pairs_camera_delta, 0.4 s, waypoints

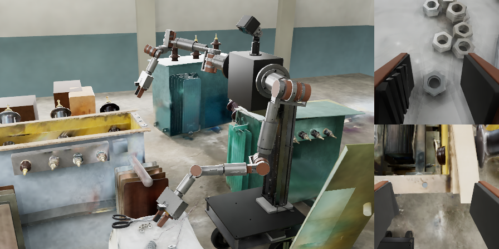R -313 -193 2280, -46 88 14, -34 -32 88, 56. L -129 436 1596, -60 79 -10, -53 -30 80, 36. Camera 978, 0 -94 -34

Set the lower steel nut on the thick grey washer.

R: rotation rx=+0.0 ry=+0.0 rz=+0.0 grip=+1 | L: position x=-1 y=+1 z=-2 rotation rx=-0.3 ry=+0.0 rz=+0.0 grip=-12
